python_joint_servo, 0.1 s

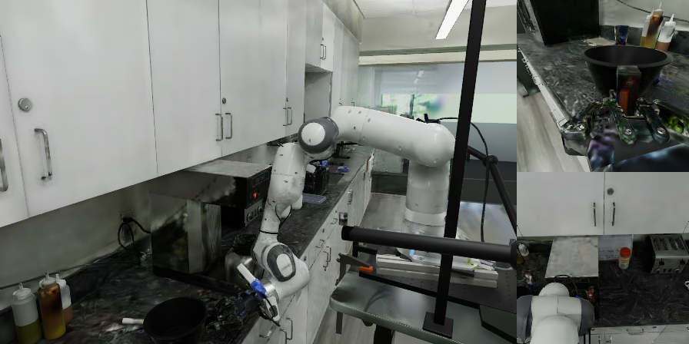R joints 8 77 20 -101 141 121 -15, 498 426 46, 53 81 -27, 84 -55 0, 27. Camera -89 1089 699, 52 -83 -22, -85 -53 0
arm.servo_j([0.139, 1.350, 0.355, -1.760, 2.459, 2.113, -0.263])
arm.gripper.move(0.027)

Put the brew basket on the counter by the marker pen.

arm.servo_j([0.152, 1.401, 0.339, -1.710, 2.405, 2.094, -0.243])
arm.gripper.move(0.000)
